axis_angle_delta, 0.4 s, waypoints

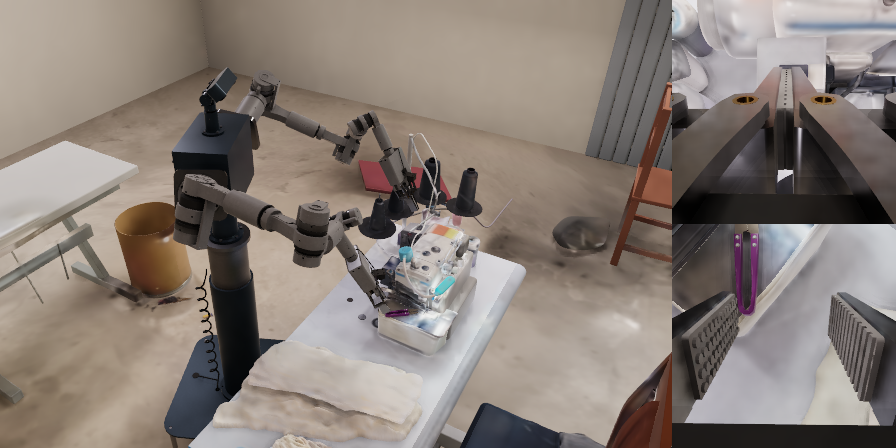R 492 -264 191, 46 11 -88, 25 -97 0, 48. L 571 111 289, 46 -22 -86, -42 -91 1, 0. Camera 500 -1557 1348, -9 82 -56, 99 11 0

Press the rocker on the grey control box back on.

right position: -0.9 -1.9 1.6; rotation: -0.08 0.98 -0.20 2.9; gripper: 6.0
left position: 3.7 -0.8 -3.9; rotation: 0.37 0.31 0.88 0.5
